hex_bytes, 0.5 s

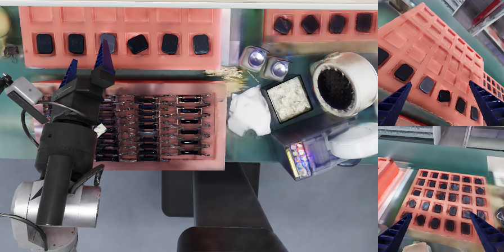R 416 533 71, -19 57 80, 97 1 23, 103. L -195 565 11, 1 53 85, 76 -56 34, 103. Camera 788, 0 97 -22, 100 0 0

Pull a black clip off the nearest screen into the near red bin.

80080080080080080000080A8FF8267EC8F94D3000
